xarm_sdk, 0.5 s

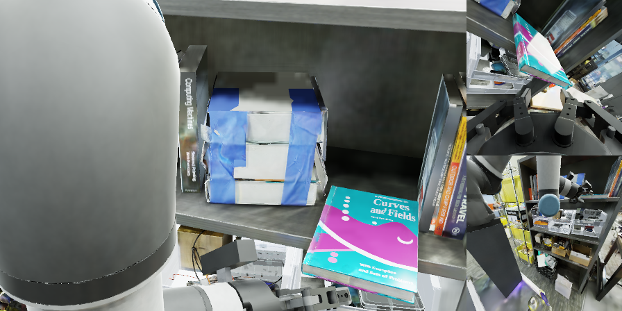R 492 -351 12, 74 -60 -31, -26 -67 69, 53. Camera 45 -403 460, 82 34 -47, 38 -92 0
arm.set_servo_cartesian([491.8, -351.1, 11.6, 113.8, -40.6, 34.5])
arm.set_gripper_position(529)

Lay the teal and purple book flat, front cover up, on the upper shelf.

arm.set_servo_cartesian([494.5, -366.6, 13.3, 122.3, -59.3, 39.9])
arm.set_gripper_position(848)
